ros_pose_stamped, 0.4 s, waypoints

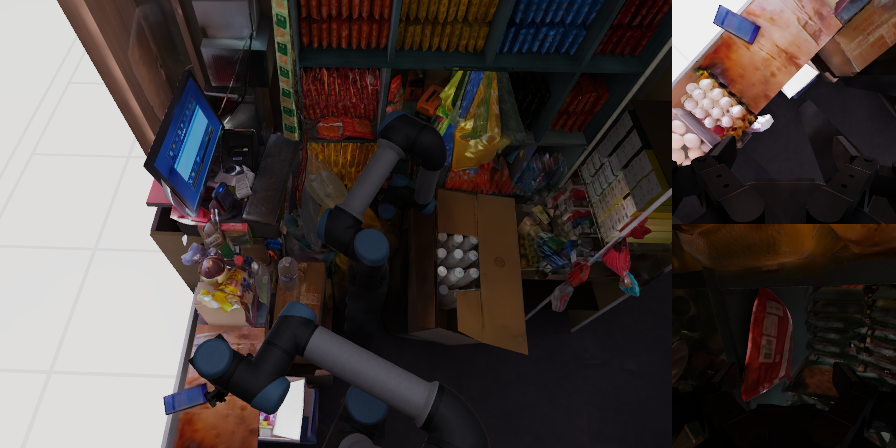R -114 -842 74, -12 -85 -51, -7 -51 86, 85. L 337 237 658, 2 -1 -100, -65 -76 -1, 85. Camera 77 434 1805, 3 -51 -86, -100 -7 0
right_pose: {position: {x: -0.1143, y: -0.8423, z: 0.0741}, orientation: {x: 0.867, y: -0.062, z: -0.035, w: 0.493}}
right_gripper: {position: 0.0849}
left_pose: {position: {x: 0.3372, y: 0.2371, z: 0.6581}, orientation: {x: 0.938, y: -0.348, z: 0.012, w: 0.000}}
left_gripper: {position: 0.0849}

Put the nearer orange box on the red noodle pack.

right_pose: {position: {x: -0.1361, y: -0.8535, z: 0.1845}, orientation: {x: 0.811, y: -0.257, z: 0.041, w: 0.524}}
